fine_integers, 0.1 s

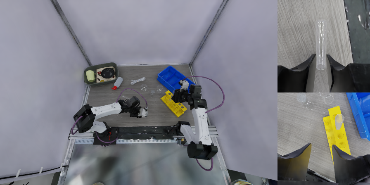R 222 -263 201, 66 37 -65, 33 -93 -18, 45. L 125 32 69, -11 -56 -82, -97 24 -4, 20. Camera -165 6 966, 50 2 -87, -1 -100 -3
22245,-26342,20109,-25881,-3452,-11146,4511,12463,3154,6858,16096,-20778,5483,2012

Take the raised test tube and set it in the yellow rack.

17395,-24219,21582,-24529,-1816,-10902,4516,15761,538,12155,14977,-19267,8314,0
